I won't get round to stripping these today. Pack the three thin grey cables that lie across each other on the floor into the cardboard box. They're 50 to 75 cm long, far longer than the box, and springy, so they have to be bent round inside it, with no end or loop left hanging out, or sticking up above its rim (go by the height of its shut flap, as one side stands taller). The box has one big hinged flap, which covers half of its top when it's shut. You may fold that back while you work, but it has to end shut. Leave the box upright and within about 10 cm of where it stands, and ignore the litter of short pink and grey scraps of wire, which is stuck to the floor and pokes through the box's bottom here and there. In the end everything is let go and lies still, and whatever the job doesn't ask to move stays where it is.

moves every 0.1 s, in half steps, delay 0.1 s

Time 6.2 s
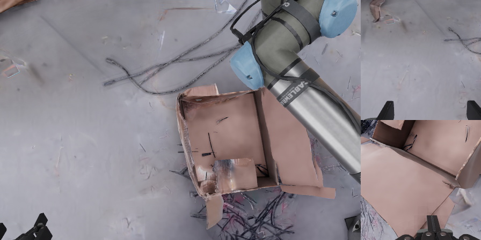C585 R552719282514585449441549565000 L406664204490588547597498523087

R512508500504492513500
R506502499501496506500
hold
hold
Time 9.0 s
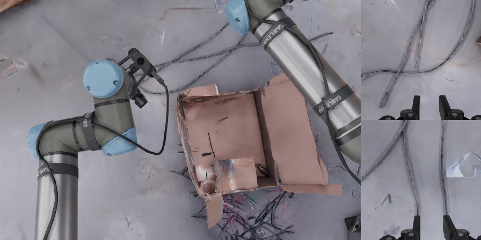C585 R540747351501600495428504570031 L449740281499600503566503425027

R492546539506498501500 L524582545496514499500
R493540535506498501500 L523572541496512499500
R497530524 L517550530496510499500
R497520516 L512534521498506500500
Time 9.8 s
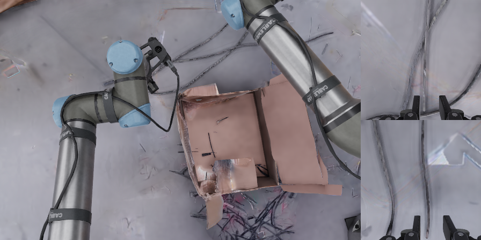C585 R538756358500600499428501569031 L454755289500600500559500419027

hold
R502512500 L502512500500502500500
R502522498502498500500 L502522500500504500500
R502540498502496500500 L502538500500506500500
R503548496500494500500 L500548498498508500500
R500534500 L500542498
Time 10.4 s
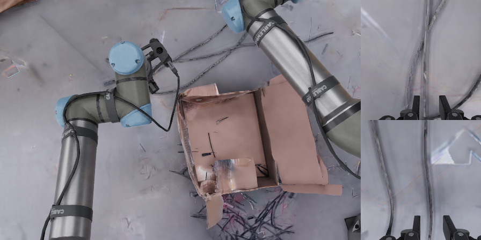C585 R539761358500600500426500568031 L454761290500600500557500418027

R500532498 L500530498
R500518498 L500516500
R500514498 L500512500
R500506498 L500506500
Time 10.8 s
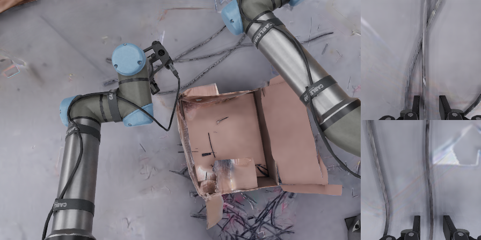C585 R539765358500600499426500567031 L454765290500600500555500417027

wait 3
R500504500 L500504498
R500506500 L500506498
R500504500 L500504498
hold
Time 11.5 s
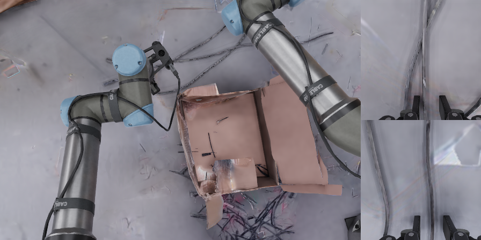C585 R539766358500600500426500567031 L454765290500600500555500417027

hold
hold
R500500500 L500500498
R500498500 L500496498
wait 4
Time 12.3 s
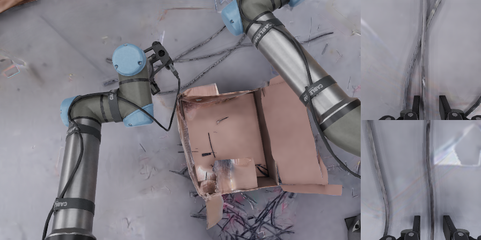C585 R539766358500600499426500567031 L454765289500600500555500417027

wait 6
R500500500500500500471 L500500500500500500475
R500500500500500500471 L500502500500500500475
R500500500500500500472 L500502500500500500476
R500500500500500500487 L500502500500500500492
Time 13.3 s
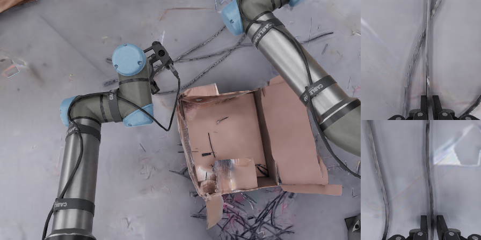C585 R539766358500600499426500567003 L454765289500600500555500417003

hold
hold
R498488498500498500500 L502490502500502500500
R496478497500496500490 L504478503500506500497
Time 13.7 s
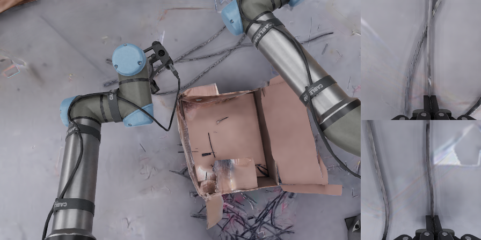C585 R539766358500600499426501567003 L454765290500600500555500417003

R493448495500492500497 L505448505500514500497
R489420496502490500497 L509426506502520500497
R486394489502484500497 L510400510502526500497
R486384487502482500497 L514392511500530500497
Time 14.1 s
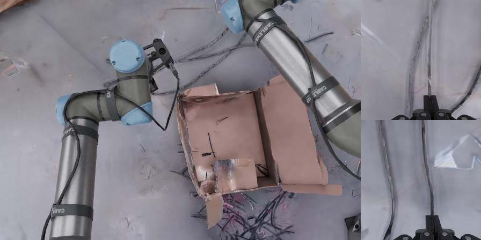C585 R538755357500600499422501562003 L456753290500600500546500411003

R488378469504476503497 L515384515502540500497
R492380458506474503497 L517388516504546499497
R500386429509466504497 L521390520510560500497
R503390413511460504497 L522394525512568500497
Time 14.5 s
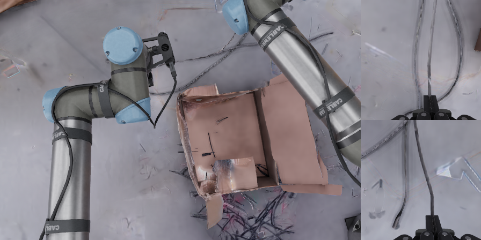C585 R537734350499600502413498549003 L459733294501600503520502402003

R508392396513456505497 L525396527514576503497
R508392394515456507497 L523396527514576503497
R511394392515456505497 L526398525515578505497
R509396392515454505497 L526400523517578505497
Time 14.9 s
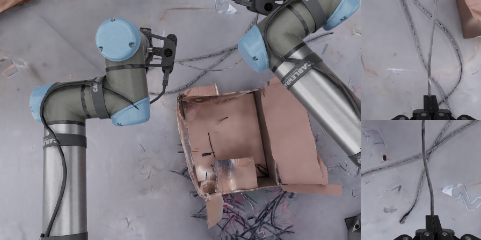C585 R538716331494599509403492523003 L463715298502599511472511405003

R500408394520454504497 L533412508521576508497
R494422395522456504497 L538422495523574508497
R483444399527458507497 L549446467528574512497
R474458401529458508497 L557462450530572512497
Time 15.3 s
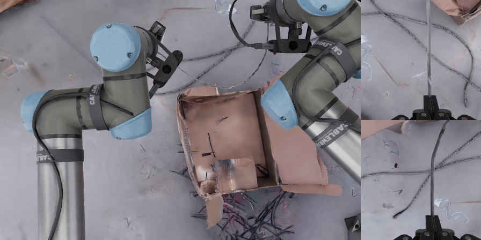C585 R538701312487597519401488494003 L470700299505597524431520431003

R468472404533458508497 L562476431534570515497
R463476405533460506497 L565476429536570515497
R463480407536462505497 L565482425537568519497
R463482405536462505497 L565484427539566522497
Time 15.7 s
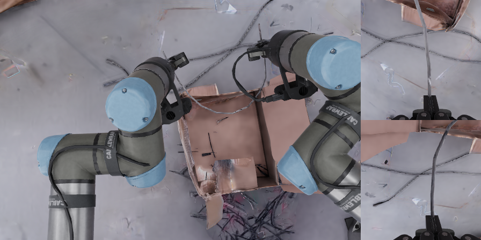C585 R531697295476591534406488467003 L481696286511590542407523473003

R463490405538462503497 L565492425540564526497
R463496405538464501497 L565498425539564528497
R466506414537468499497 L560508432537556530497
R470510423533472498497 L552512441533548529497
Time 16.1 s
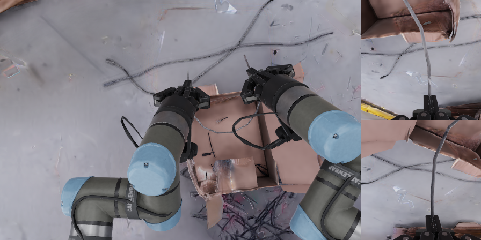C585 R525696279466581548417498445003 L493695273516580558402508516003

R480510445525480499497 L537514458524532521497
R487506463516488499497 L524510470515522515497
R495502483508494502497 L509504485507508505497
R498502491 L503502493
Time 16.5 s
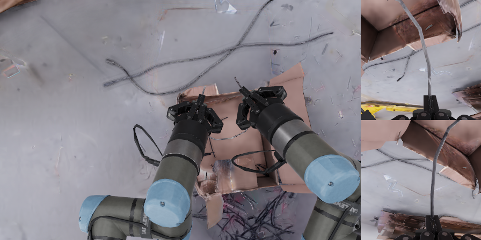C585 R522698271462575554422506437003 L498697267517574565405495532003

hold
hold
hold
R502512498 L500514500500500502497
R502524498500500498497 L500526500500502502497
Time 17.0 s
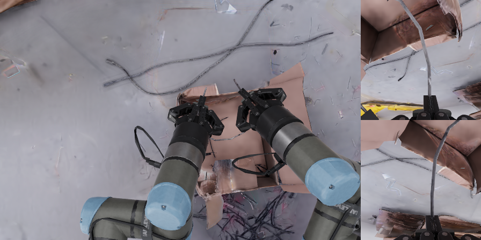C585 R522698271461574554423505437003 L498697266517574565405495531003

R500556498501498496497 L500556498497504506497
R500578498501496494497 L501576496497504507497
R501596496500494490497 L501592496492506511497
R501598494498492487497 L501592494491508513497
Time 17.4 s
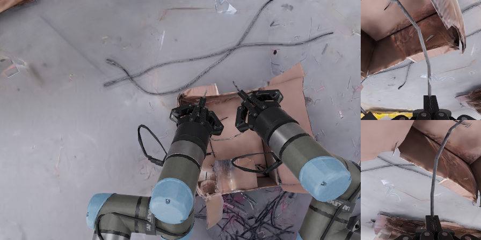C585 R522710271462575554424508435003 L498709266516576563406492534003

R504592489495484475497 L504584491479516524497
R507584483490478466497 L507576485469522533497
R512572478486472455497 L509564483457530543497
R511568476484468454497 L508560479453534542497
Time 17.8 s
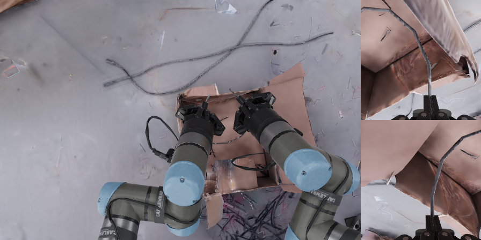C585 R523726268472584546435518426003 L499724264508588547414482547003

R511564476484466456497 L508556479452536540497
R508564477483468460497 L507554477453534534497
R504558478485474471497 L504550478461528523497
R498552477486476479497 L501546476467524514497
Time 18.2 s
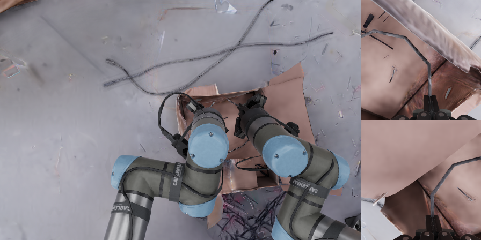C585 R525737263487594532457524413003 L501733260494598519431482570003

R496548477488480488497 L499546475472520507497
R494546477490482490497 L497544475474518507497
R496546479492482490497 L497544475477516506497
R494548477490482490497 L497542475477516506497
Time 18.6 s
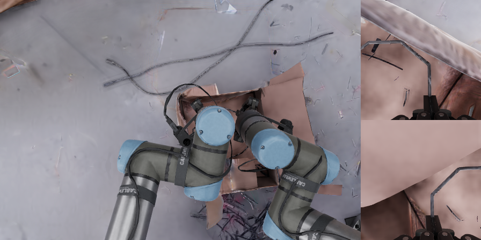C585 R524746259490596524470521407003 L500741255491600504440492579003

R494546477490482490497 L496542477475516503497
R494544477489484492497 L496540477477516504497
R495532483493486495497 L497530483482512501497
R496522489494490497497 L498522487487508502497
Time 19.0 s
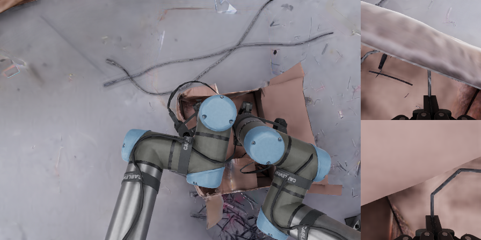C585 R524753255493598517481516403003 L499749251488599490448502585003

R497510495 L501510496494504501497
R498504498 L500504498
hold
hold
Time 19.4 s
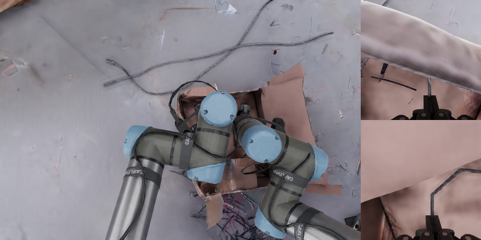C585 R523755255494598516483515403003 L499750250488599488449504586003

hold
R498500500500500500524 L500500502500500500524
R498500500500500500524 L500500500500500500524
R498500500500500500524 L500500500500500500524
R500500500500500500512 L500500500500500500511
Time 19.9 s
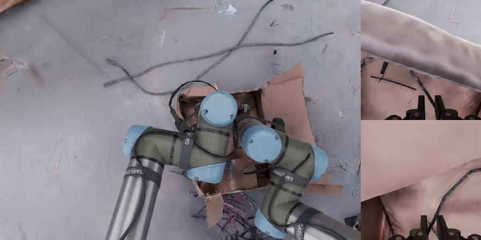C585 R523755255493598516483515403026 L500750250488599488449504586027

hold
hold
hold
R500490500 L500488500
R500478500 L500476500
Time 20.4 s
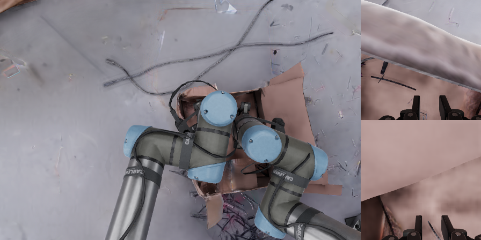C585 R523755255494598516483515403027 L500750250488599488449504586027

R500448500 L500442500
R500426500 L500418500
R498400502 L500388502
R498388502 L500376502
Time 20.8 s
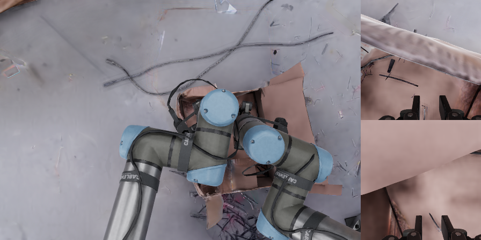C585 R524743255494599516483515403027 L499737250488598488449505586027

R501386504500504502500 L495374503502496500500
R507392507500508502500 L491382504502490500500
R521414520497526504500 L477408514506472501500
R528428532495538505500 L465428522508460502500
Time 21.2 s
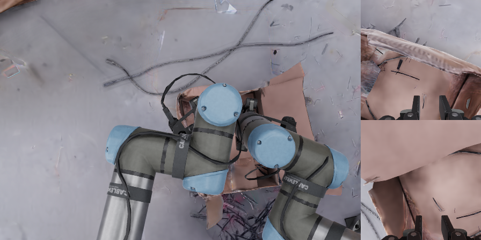C585 R524724256494599516478514404027 L498716251488599488444503583027

R542452547493556507500 L448460529509440504500
R547462554492564509500 L441472533509432504500
R554474559492572509500 L434484538511422504500
R556474560492574509500 L433484540511422504500
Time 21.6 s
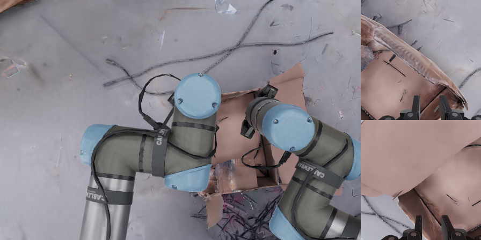C585 R532717265495599513442508419027 L488710257490599490416497554027

R556474560492574509500 L431486540511422504500
R554476559493574507500 L434486538511422504500
R554476559493572507500 L434488538509422504500
R554476559493572505500 L434488538510422502500
